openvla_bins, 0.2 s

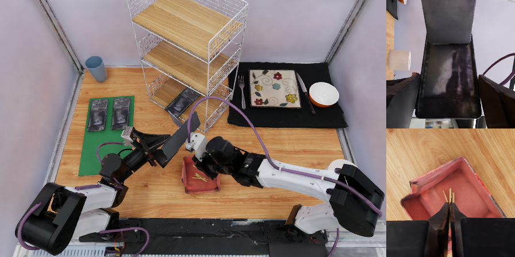R 21 129 920, -64 0 77, 51 -75 43, 2. L -72 46 858, 75 -62 23, -23 -56 -79, 75. Camera 971, -2 -51 -86

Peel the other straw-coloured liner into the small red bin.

129 129 129 127 129 128 0 129 130 134 157 103 136 101
